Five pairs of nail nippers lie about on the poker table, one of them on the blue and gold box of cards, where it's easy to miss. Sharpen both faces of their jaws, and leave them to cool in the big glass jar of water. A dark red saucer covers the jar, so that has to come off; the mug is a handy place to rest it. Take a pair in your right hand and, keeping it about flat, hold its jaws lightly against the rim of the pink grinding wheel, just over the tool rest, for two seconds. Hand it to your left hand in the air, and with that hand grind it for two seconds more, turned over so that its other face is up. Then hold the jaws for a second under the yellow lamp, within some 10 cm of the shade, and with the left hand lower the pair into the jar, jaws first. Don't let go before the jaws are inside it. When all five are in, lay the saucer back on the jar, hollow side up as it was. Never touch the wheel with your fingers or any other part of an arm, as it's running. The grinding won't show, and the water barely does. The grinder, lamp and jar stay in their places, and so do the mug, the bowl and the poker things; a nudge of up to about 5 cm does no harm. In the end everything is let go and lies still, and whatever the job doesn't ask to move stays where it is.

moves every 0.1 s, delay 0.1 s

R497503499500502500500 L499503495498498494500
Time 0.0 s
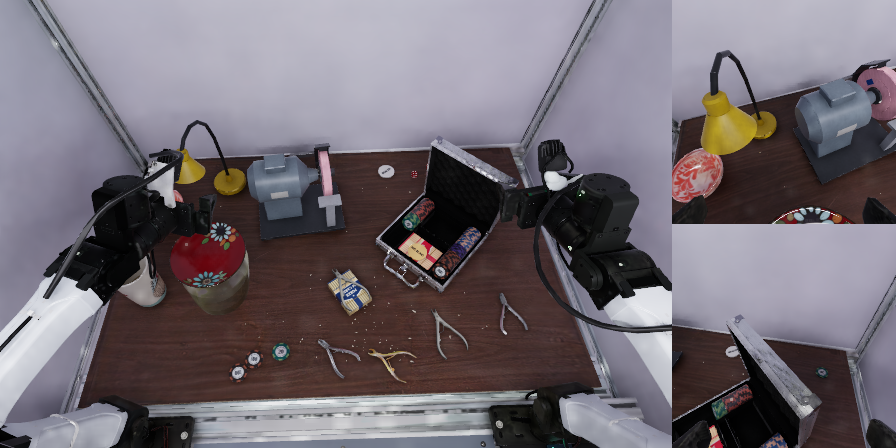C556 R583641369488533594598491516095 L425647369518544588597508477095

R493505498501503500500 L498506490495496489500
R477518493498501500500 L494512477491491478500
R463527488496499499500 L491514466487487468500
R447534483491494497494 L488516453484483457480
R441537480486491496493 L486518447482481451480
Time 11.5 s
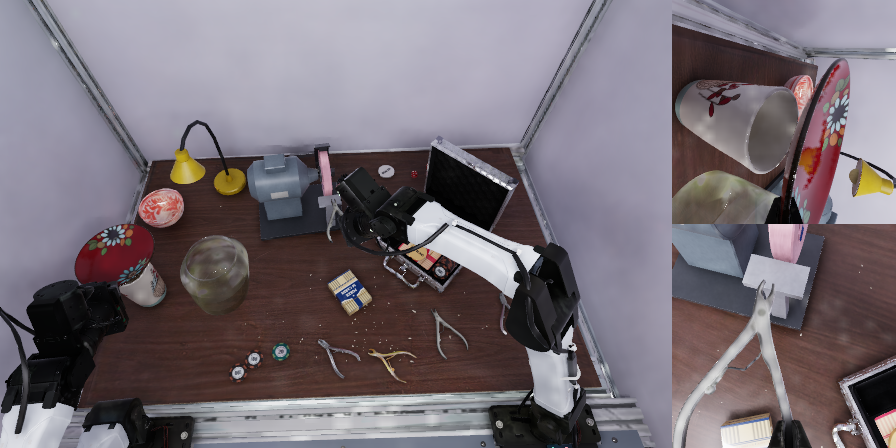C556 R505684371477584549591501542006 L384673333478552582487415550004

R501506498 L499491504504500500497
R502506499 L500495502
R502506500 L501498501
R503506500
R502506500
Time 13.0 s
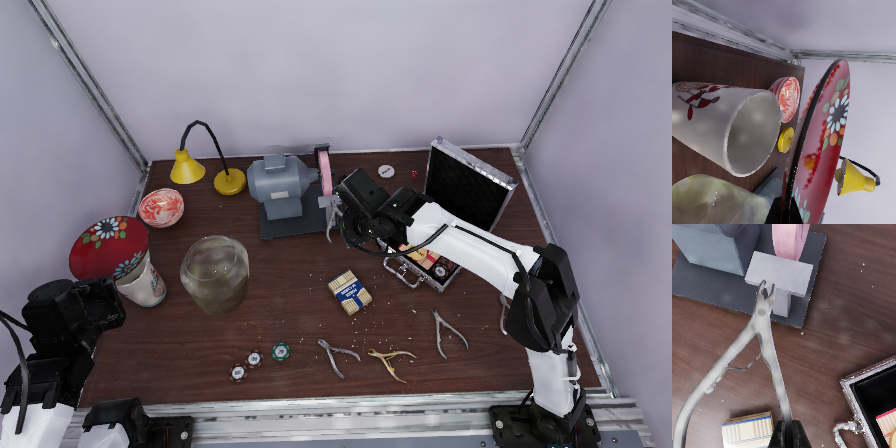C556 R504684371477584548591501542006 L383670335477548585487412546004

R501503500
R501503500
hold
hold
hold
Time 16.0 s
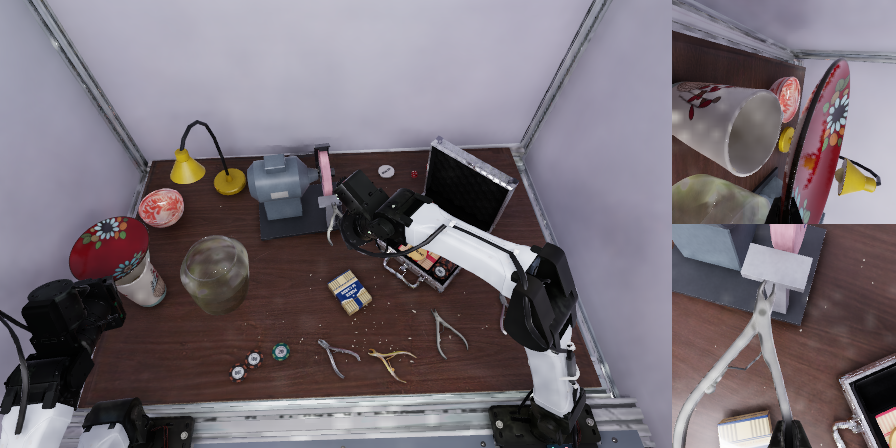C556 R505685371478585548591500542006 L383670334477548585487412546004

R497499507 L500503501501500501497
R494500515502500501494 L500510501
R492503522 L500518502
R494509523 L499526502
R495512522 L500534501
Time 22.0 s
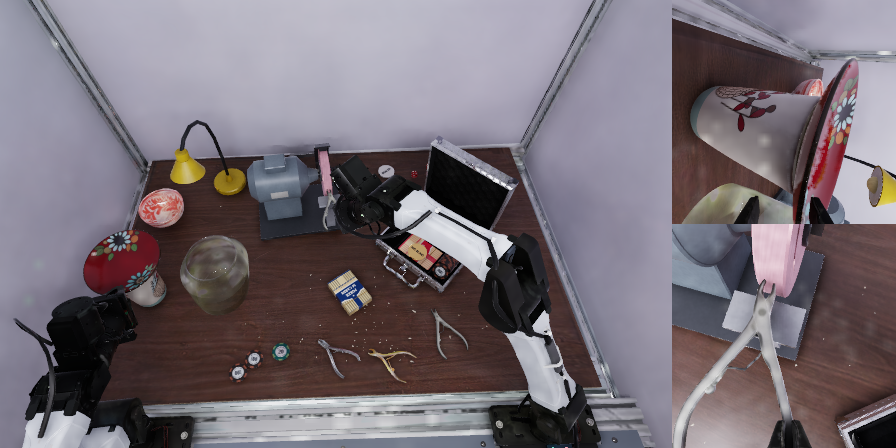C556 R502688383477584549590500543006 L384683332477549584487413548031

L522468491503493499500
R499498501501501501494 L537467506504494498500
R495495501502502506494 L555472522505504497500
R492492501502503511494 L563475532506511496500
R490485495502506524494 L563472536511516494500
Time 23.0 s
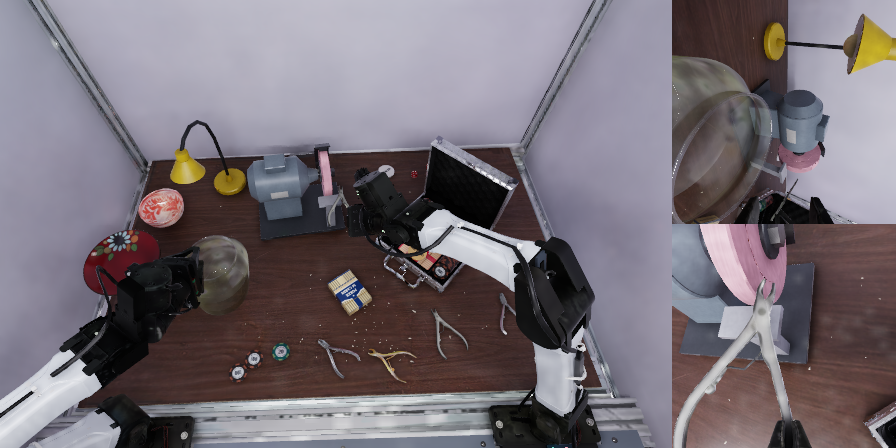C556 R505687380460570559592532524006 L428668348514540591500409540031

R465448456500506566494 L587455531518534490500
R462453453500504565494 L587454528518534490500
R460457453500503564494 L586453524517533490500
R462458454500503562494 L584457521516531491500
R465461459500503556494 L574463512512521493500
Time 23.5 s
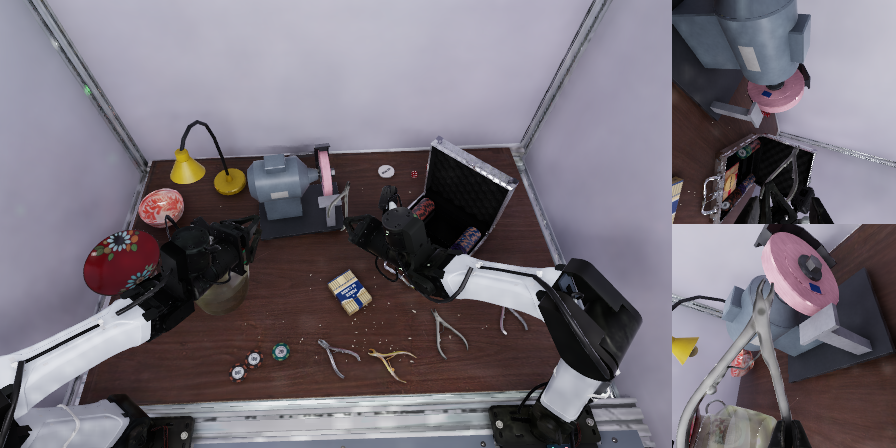C556 R499676370437531572552585510006 L458662362548528583506405529031

R468470464500503550494 L564468505508512495500
R473491469498500534494 L546472497506506496500
R477509472496497520494 L529476496505503497500
R485512477497494509494 L510484499504500498500
R488510480498493503494 L502488502503498498500
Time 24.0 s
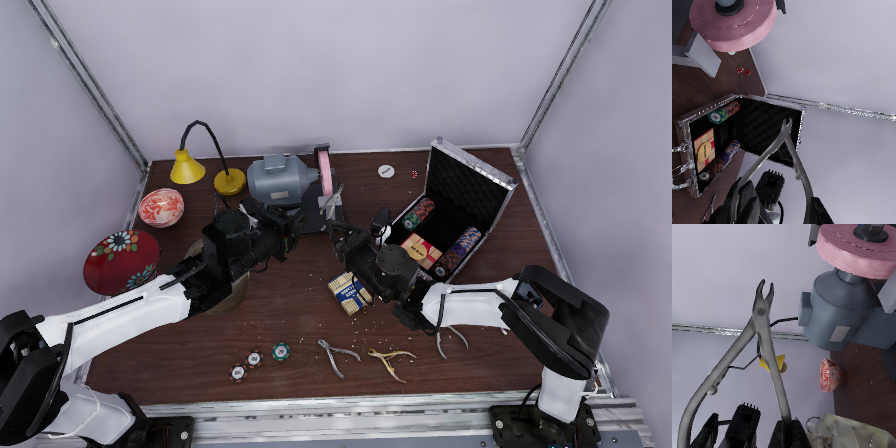C556 R491667364439497579505600508006 L480656363563522574507403522031

R489511480498491499494 L500490503503498498500
R488515480498490496494 L499489503503498498500
R486517479498489495494 L499489503503498498500
R486518479498489494494 L499488503503498498500
R487517480498490494494 L499488502503499498500
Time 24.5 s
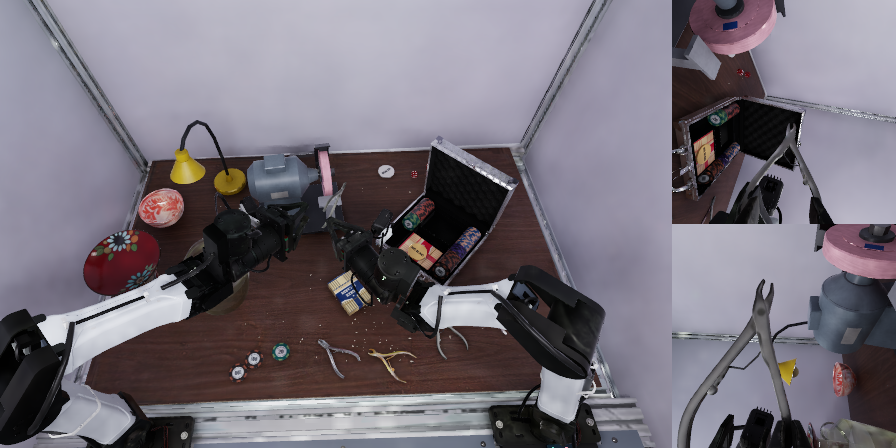C556 R491666363440494580500600508006 L480656364562522575507403522031

R488512484498491495494 L500490501502499498500
R491507490499493497494 L500493500
R495503495500496497494 L500496500
R498502498 L500497499
L500498499
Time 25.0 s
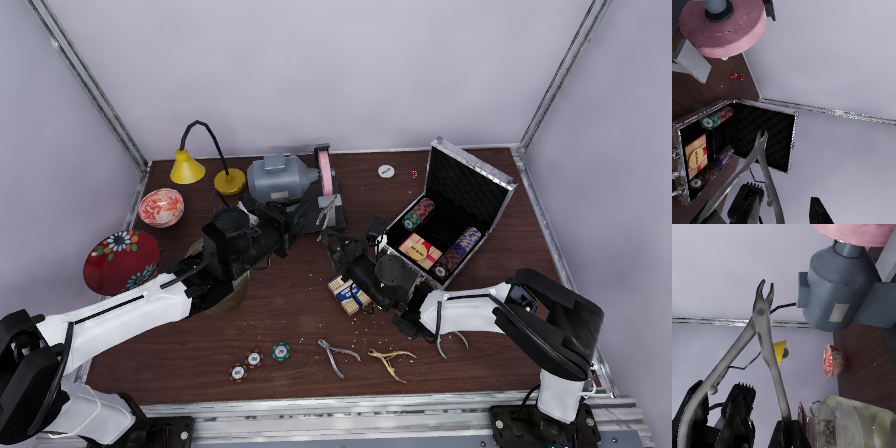C556 R488669359434497575503600506006 L480654365561519577506402520031

hold
hold
R501498501
R501497501
R501497501
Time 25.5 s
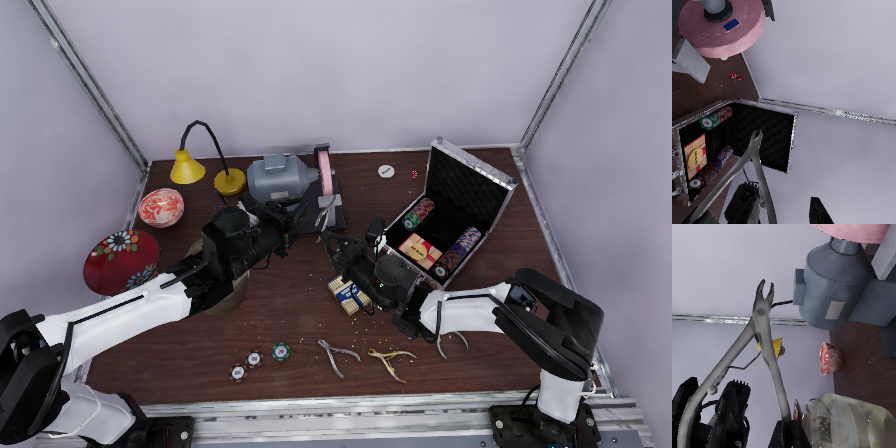C556 R488670359433499575505600506006 L480654365561519577506402520031

R501497501
R501497501
R501497501
R501497500
R501497500
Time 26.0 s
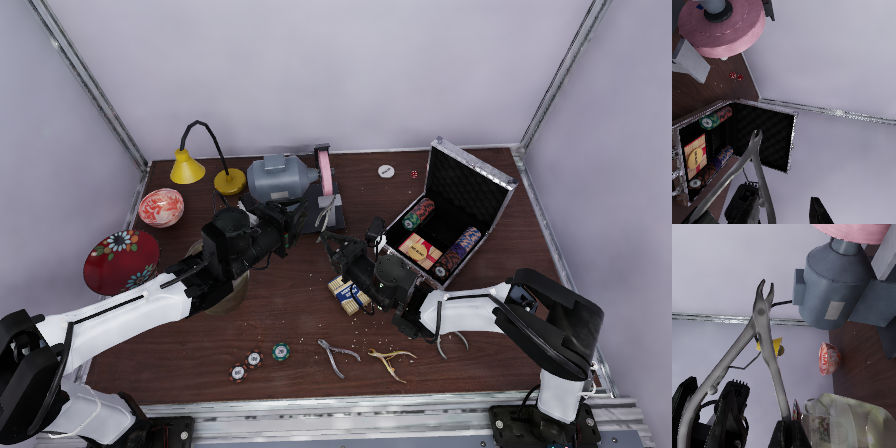C556 R488670359433499575505600506006 L480654365561519577506402520031

R501497500
R500497500
R500497500
R501497500
R501497500
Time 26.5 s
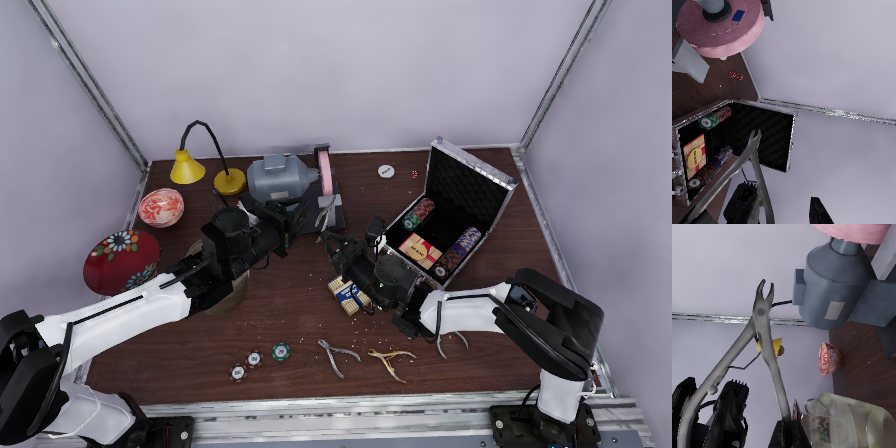C556 R488670359433499575505600506006 L480653365561519577505402520031

R500497500
R500497500
R500498500
R501497500 L503500499501500500500
R500498500 L505500499
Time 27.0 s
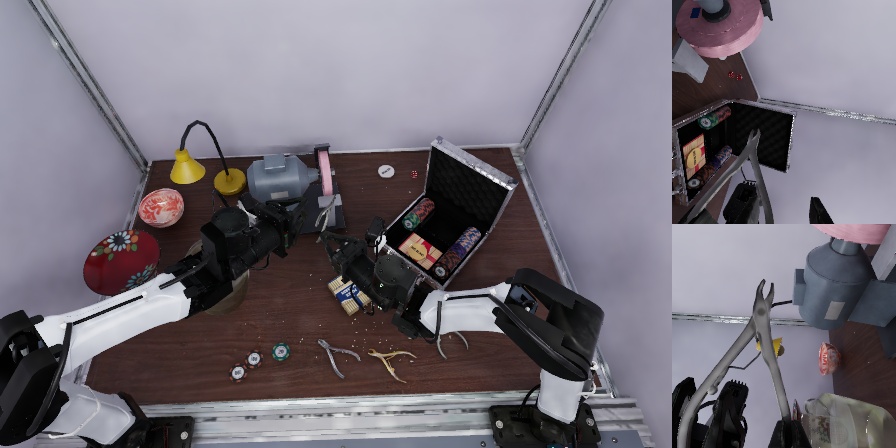C556 R488670359433499575505600506006 L480653364562519577505402520031

R500498500 L512500497502499499500
L517501496503498499500
L522502495503498498500
L525505495503498499500
L520508499
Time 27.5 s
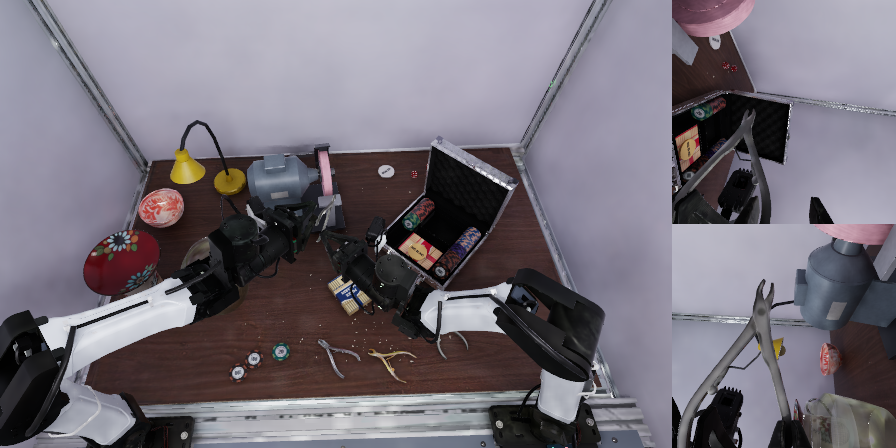C556 R488670359434498575505600506006 L485652361562516577504402517031

L519508498500500500500
R497500498 L518506496
R496500497500497501494 L517507495500504499500
R496500497500497500494 L517509494499505500468
R496501497499497500494 L517510494499506500468
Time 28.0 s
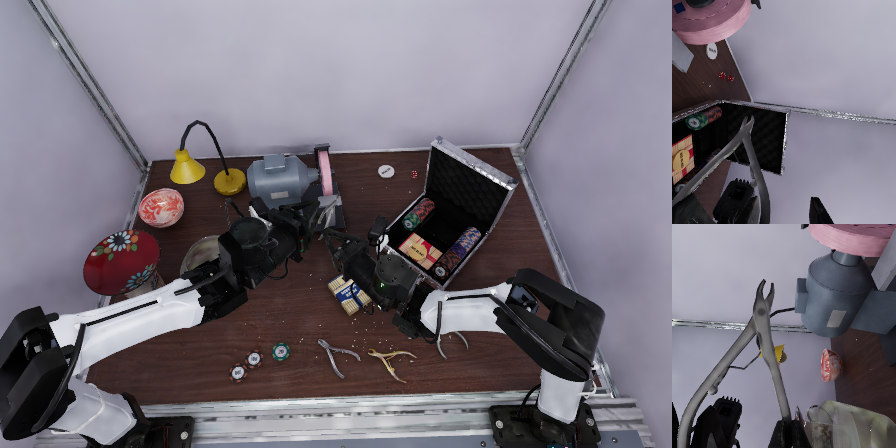C556 R489669360436497577504600507006 L486651362558515580504401515025

R497502498499497499494 L517510494499506500482
R499503499 L513509496499505500500
R501503501 L505508502
R503501503 L500504503
R503500503 L499501503
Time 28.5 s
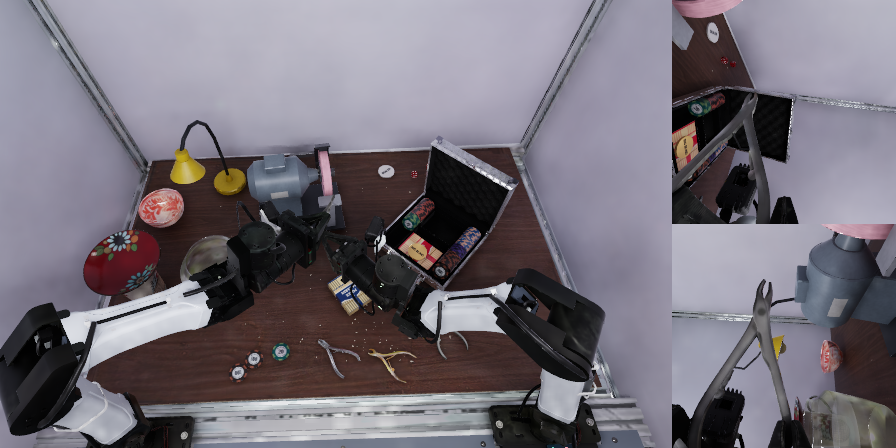C556 R488670358432498574504600506006 L491654359563516576505401516000

R503499503 L498500502
R503499502 L499501502
R502498502 L498501502
R502498502 L499501502
R502498502 L499501501
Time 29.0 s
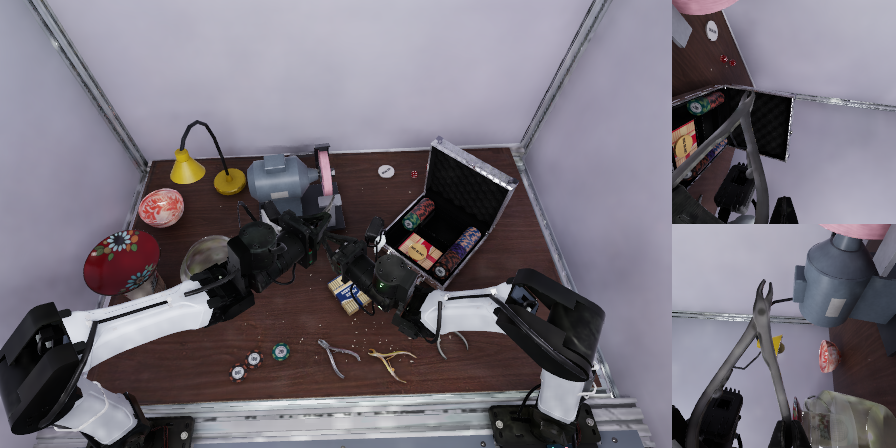C556 R488670358432499574505600506006 L491654359563515576505401516000

R502498502 L498501501
R502498501 L498501501
R501499501 L498501501
L498501501
hold
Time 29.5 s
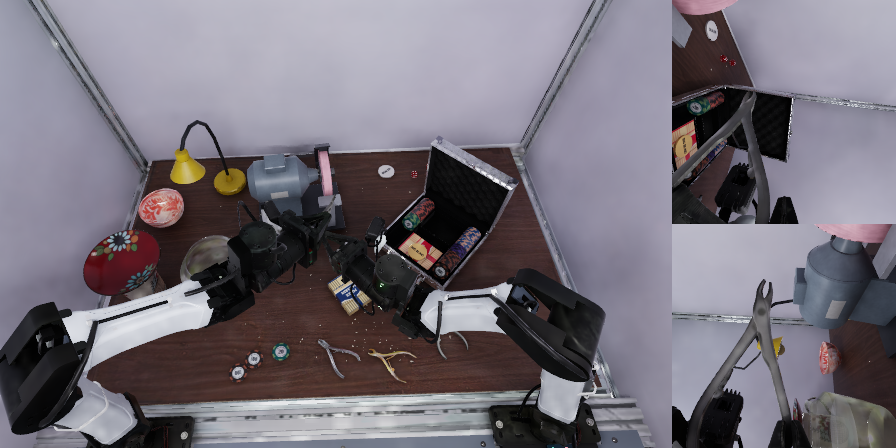C556 R488670359433499574505600506006 L491654359563515576505401516000

hold
hold
hold
hold
hold
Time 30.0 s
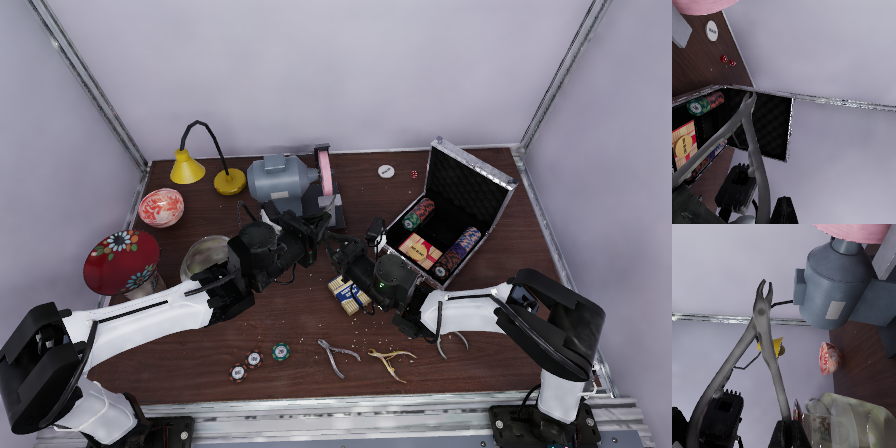C556 R488670359433499575505600506006 L491654360563515576505401516000

hold
hold
hold
hold
L500501500500500500534
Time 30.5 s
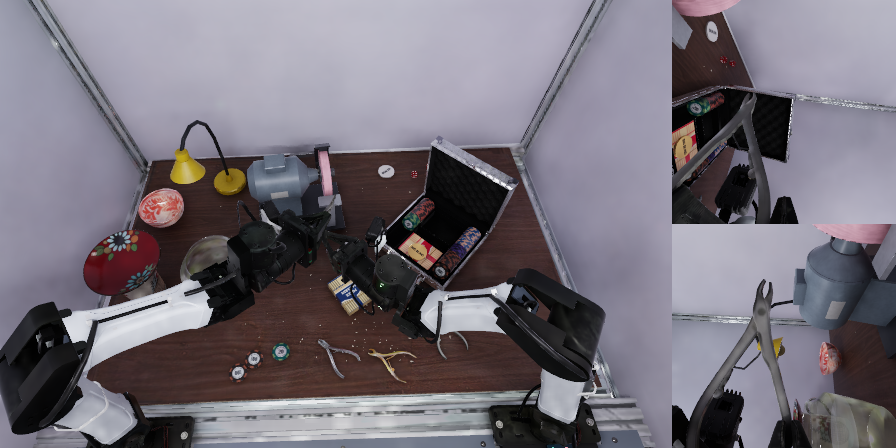C556 R488670359433499575505600506006 L491654360563515576505401516000

L500501500500500500534
L500501500500500500527
hold
hold
hold
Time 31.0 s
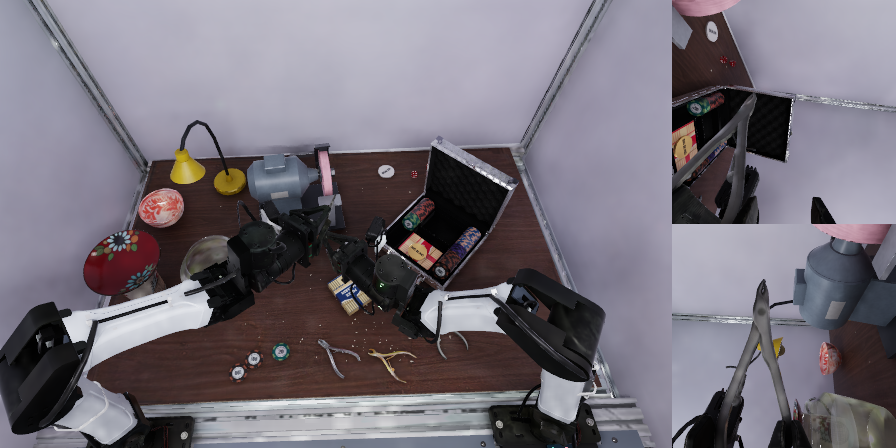C556 R488670359433499575505600506006 L491654360563515576505401516033

hold
hold
hold
L500502499
L501502499
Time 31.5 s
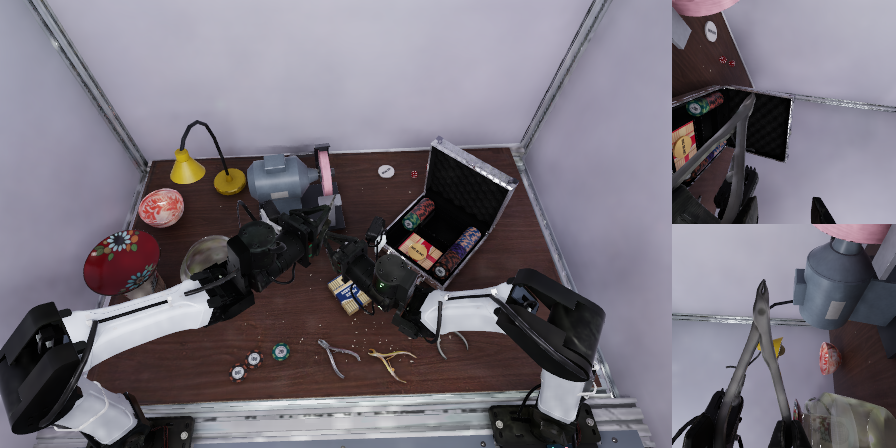C556 R488670359433499575505600506006 L491654360563515576504401516033

L489503496498501501500
L478504494497502502500
L470501505497501502500
L468493515497500501500
L480493512
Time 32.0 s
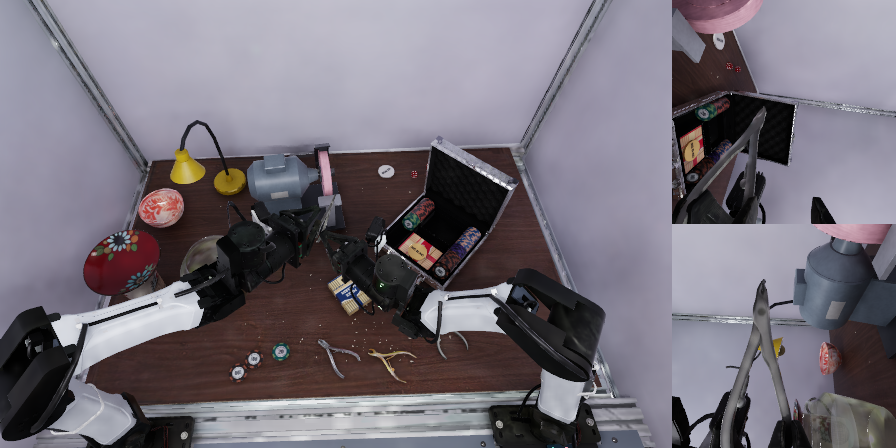C556 R488670359433498575504600506006 L484654361561516577504402517033

L492498503498502501500
L503495494499504501500
R500502500 L505492493500504500500
R500502500 L505492493500504500500
L505491493500503500500
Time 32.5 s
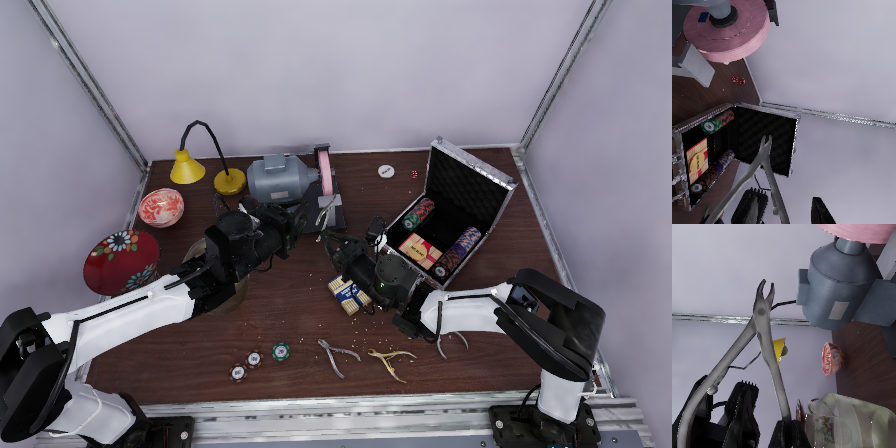C556 R488669359433498575504600507006 L480656365560519578506402520033

L504490494
R500502500 L502488496
R500502500 L502488497502501498500
L502493498
L502498499
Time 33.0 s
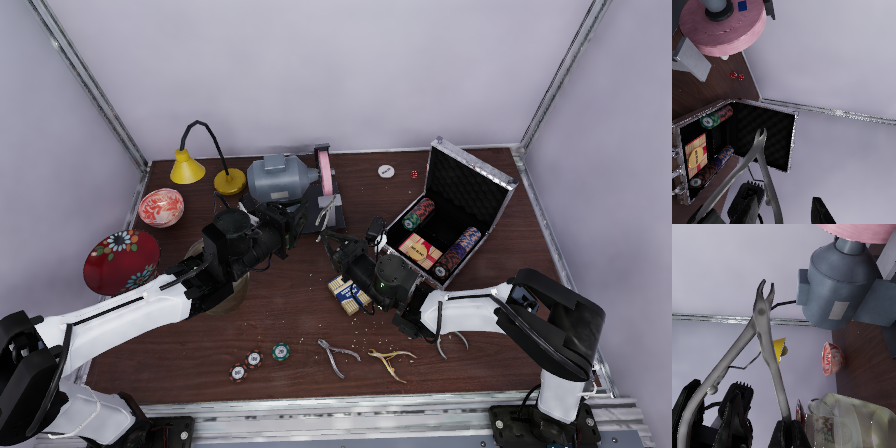C556 R488669359433498575504600507006 L480653364561519577506402520033

hold
hold
hold
hold
hold
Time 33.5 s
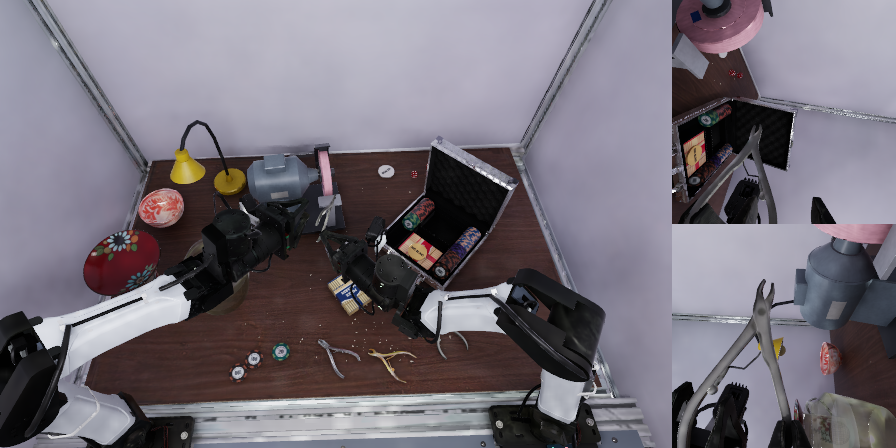C556 R488670359433498575504600506006 L480653363562519576505402520033

hold
hold
hold
hold
hold
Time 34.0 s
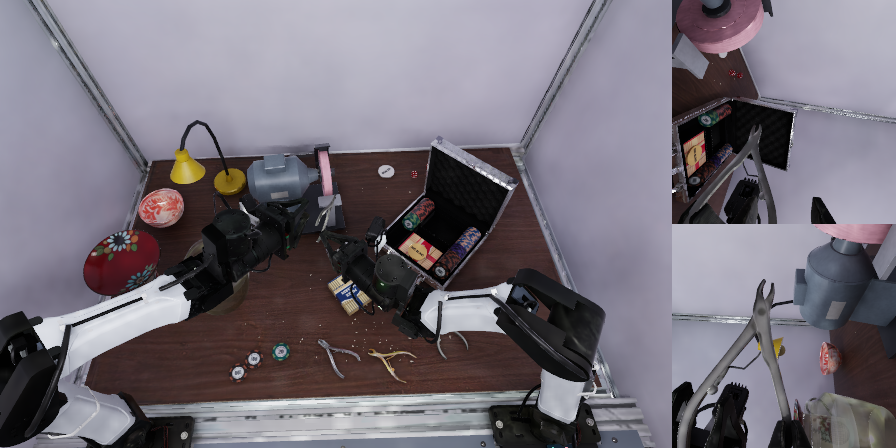C556 R488670359433499575505600506006 L480653363562519576505402520033

hold
hold
L500502501
L500502501
L500503501
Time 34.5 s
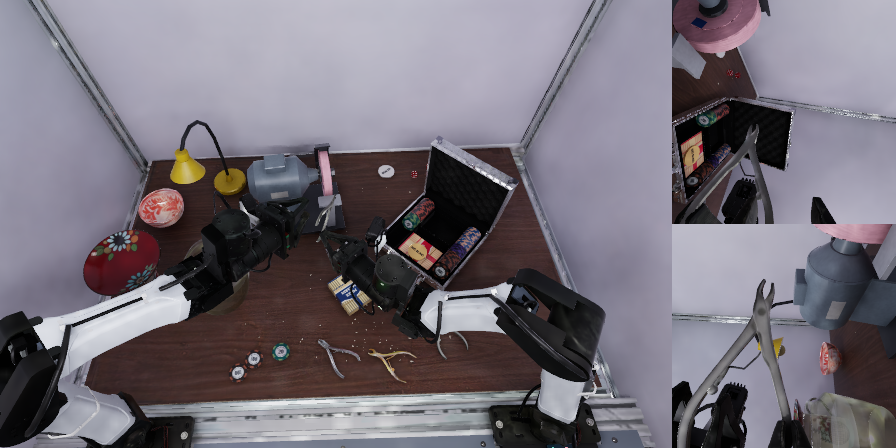C556 R488670359433499575505600506006 L480652363562518577505402519033

L500503501
L502502501
L504500501501499500500
L511500498503499499500
L518500495504499498500
